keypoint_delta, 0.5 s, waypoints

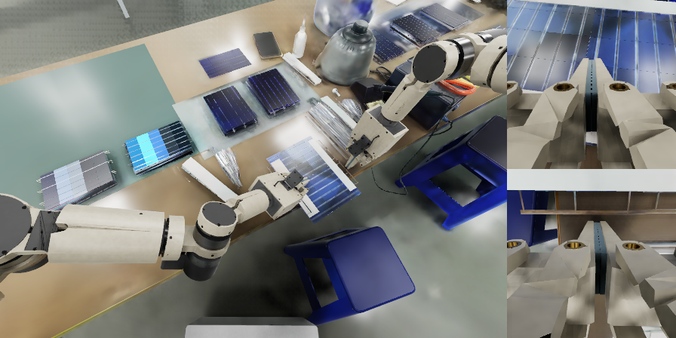R 273 527 299, 0 100 1, -51 0 86, 0. L 134 522 240, 60 64 48, 63 0 -78, 0. Base. Head 0 62. Camera 542, 0 88 47, 100 -1 0

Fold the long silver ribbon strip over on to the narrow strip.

R496500498500500500500500500 L501499500498502499498502499 B500500500 E500500
